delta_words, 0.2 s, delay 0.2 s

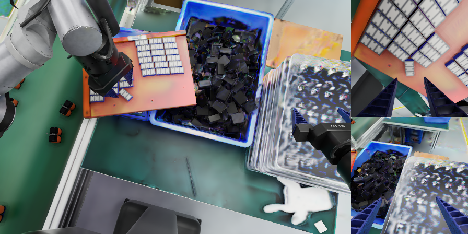R 335 509 144, 1 60 80, 100 -1 0, 103. L -156 616 242, 6 100 -6, 66 0 75, 51. Camera 820, 0 97 25, 100 0 0

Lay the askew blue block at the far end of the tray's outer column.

L right 2 down 29 near 4 ccw 1 close 16
